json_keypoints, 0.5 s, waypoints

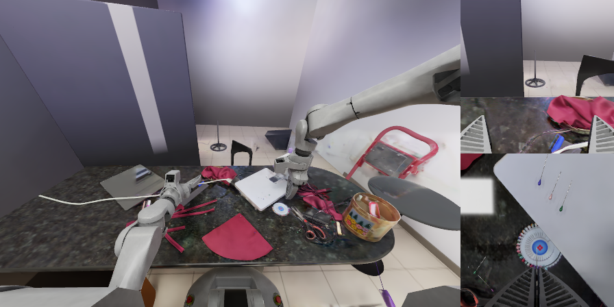R 361 -255 100, 1 1 -100, 99 -10 1, 2. L 457 243 137, 95 -1 -30, -1 -100 1, 119. Base. Camera -116 25 614, 86 0 -50, 0 -100 0
{"right": {"points": [360.0, -255.8, 220.1, 349.8, -253.9, 100.1, 371.7, -256.1, 100.2]}, "left": {"points": [342.6, 243.7, 172.6, 456.5, 173.3, 137.1, 457.6, 311.8, 136.3]}, "base": [0.0, 0.0, 0.000]}

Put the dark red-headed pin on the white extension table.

{"right": {"points": [415.8, -200.5, 218.6, 406.8, -200.0, 98.5, 426.7, -202.1, 98.7]}, "left": {"points": [342.6, 243.7, 172.9, 456.5, 173.3, 137.2, 457.6, 311.8, 136.4]}, "base": [0.0, 0.0, 0.001]}
